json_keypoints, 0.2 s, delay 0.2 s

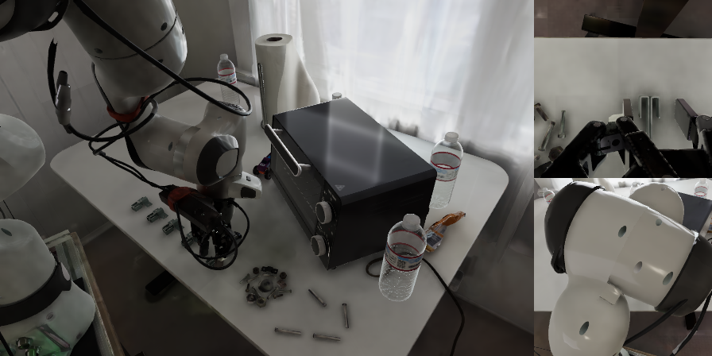R 304 -2 17, -33 -10 -94, -31 95 1, 46. Camera 190 -541 647, 35 70 -62, 86 -51 -9
{"arm": {"points": [343.9, 10.3, 129.4, 314.4, -33.4, 16.6, 294.1, 29.8, 17.0]}}

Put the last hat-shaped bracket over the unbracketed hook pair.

{"arm": {"points": [354.0, 34.2, 170.2, 337.5, -5.4, 53.4, 317.0, 57.2, 53.7]}}
